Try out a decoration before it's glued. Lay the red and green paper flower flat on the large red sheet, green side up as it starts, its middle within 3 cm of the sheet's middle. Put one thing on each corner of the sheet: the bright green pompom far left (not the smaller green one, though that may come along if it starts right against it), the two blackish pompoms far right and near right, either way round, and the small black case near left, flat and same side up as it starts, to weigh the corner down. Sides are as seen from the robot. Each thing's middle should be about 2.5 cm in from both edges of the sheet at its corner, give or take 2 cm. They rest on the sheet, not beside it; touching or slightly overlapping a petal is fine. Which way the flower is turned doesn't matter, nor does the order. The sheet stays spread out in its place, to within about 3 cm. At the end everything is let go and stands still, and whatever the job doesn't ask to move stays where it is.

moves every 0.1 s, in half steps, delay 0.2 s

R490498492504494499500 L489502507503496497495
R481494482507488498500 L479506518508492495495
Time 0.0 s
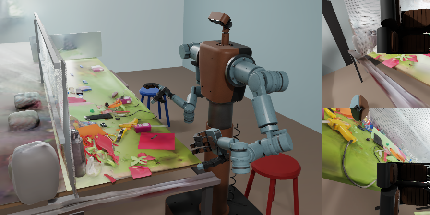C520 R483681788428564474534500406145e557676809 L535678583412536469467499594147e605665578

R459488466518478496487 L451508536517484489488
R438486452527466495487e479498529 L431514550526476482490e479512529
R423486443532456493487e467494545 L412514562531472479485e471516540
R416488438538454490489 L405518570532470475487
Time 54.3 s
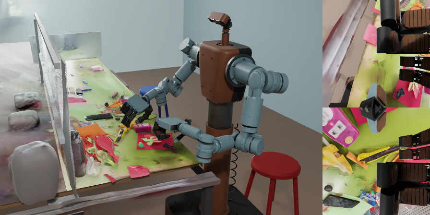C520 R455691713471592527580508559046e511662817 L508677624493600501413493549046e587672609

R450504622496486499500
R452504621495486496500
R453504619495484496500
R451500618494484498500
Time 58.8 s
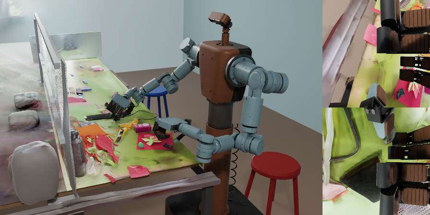C520 R428710769463592512561514578008e508658828 L508677624493600501413493549047e587672609

R503492499
R503484497
R503480497
R503478497502502501500
R503488499
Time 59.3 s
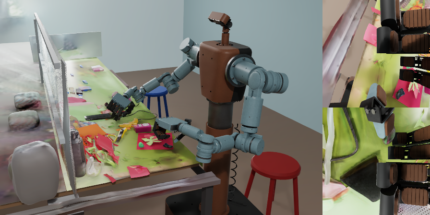C520 R429707768464593512561513578008e509658830 L508677624493600501413493549047e587672609

hold
hold
hold
hold
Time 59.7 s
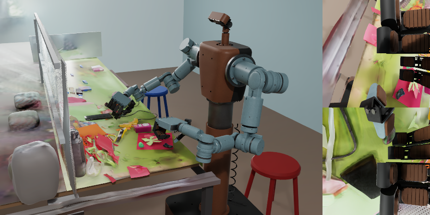C520 R429706768464592513561513578008e511658832 L508677624493600501413493549047e587672609

R500488500
R500476500
R505448491
R512426485
R535444451499502502500
R555470418
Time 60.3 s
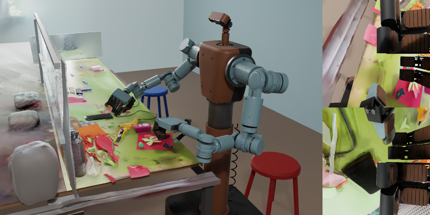C520 R431695766465593513562513577008e513658835 L508677624493600501413493549047e587672609

R569488404500502500500
R569496402501504503500
R572500400499504502500
R572500400500504500500
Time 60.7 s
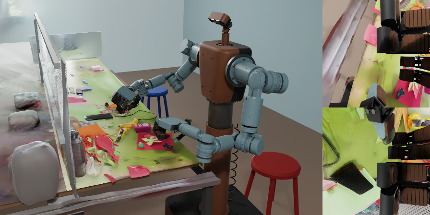C520 R442692748464592516565513575007e519661836 L508677624493600501413493549047e587672609

R570500400
R570498400499502502500
R570498400499504502500
R570500400500504500500
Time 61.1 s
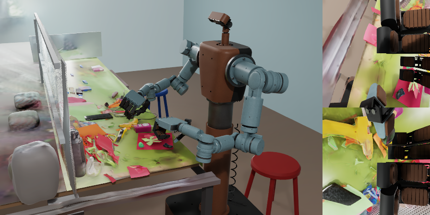C520 R457692727465592517568513573007e522665829 L508677624493600501413493549047e587672609

R550536427
R531570454
R518572479
R510554491498502495500
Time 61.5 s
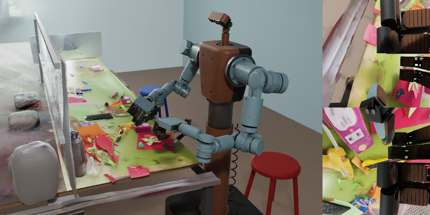C520 R467699712463591518568513572007e527670818 L508677624493600501413493549047e587672609

R503538499e548516462
R505528498e534510470
R503510499498500499512
R503498499498500499512
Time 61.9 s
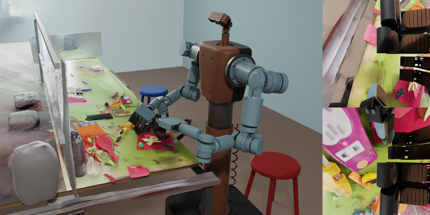C520 R468708711464592518569513571007e538676810 L508677624493600501413493549047e587672609

R502494501500500500514
R504492501500500500510
R501494503500500500514
R501496503500500500511
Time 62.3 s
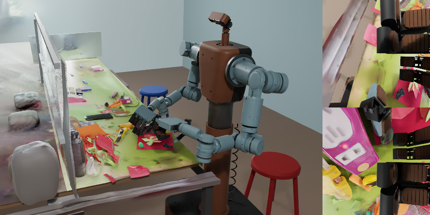C520 R469707711465592517569513571024e540676809 L508677624493600501413493549047e587672609

R500498500500500500505
hold
hold
hold
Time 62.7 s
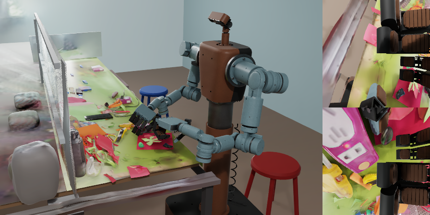C520 R469707711465592517569513571034e539676810 L508677624493600501413493549047e587672609

hold
R500486500
R500474500
R498442499
R497416501
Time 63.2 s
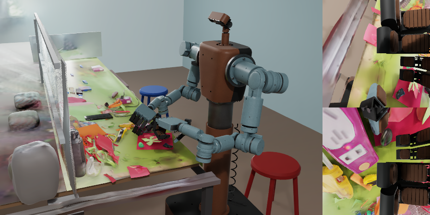C520 R469705711466593517569512571034e533673814 L508677624493600501413493549047e587672609

R470428542504514506506
R447450581505530504506
R441474598504536501505
R443492601501538498500
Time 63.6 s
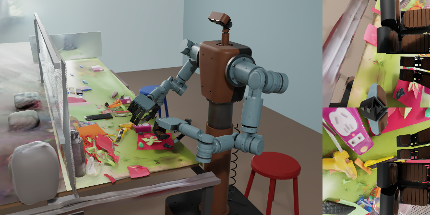C520 R464690719469592522578512562038e516663827 L508677624493600501413493549047e587672609

R441500604501540498500
R439500605501540498500
R439500604499540497500e507484534
R439500605501540498500e502482529
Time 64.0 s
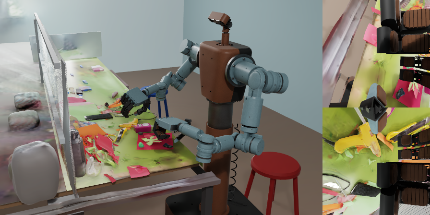C520 R451688740477592530592511537040e516658837 L508677624493600501413493549047e587672609

R439498605502540501500
R439498604500542500500
R439500604501540498506
R439498604499540497506
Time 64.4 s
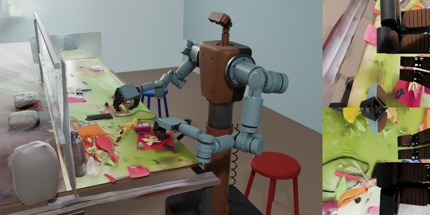C520 R438688763488593535599510507040e517656841 L508677624493600501413493549047e587672609

R437498605501540498500
R437498603501540498500
R437496603500540500500
R437496603500540500500
